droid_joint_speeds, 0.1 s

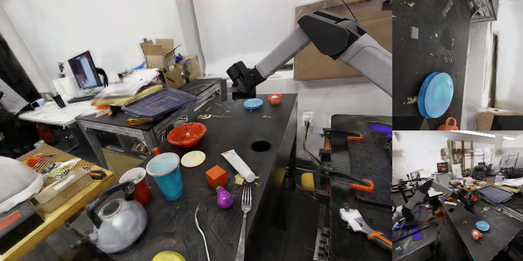R joints -18 140 103 0 39 -58, 516 -309 110, 40 -79 -46, 10 -46 88, 21. Camera 229 544 439, 55 -69 -47, -83 -51 -22

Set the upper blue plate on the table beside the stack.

[-0.02, 0.22, 0.24, -0.02, 0.01, -0.02, 0.71]
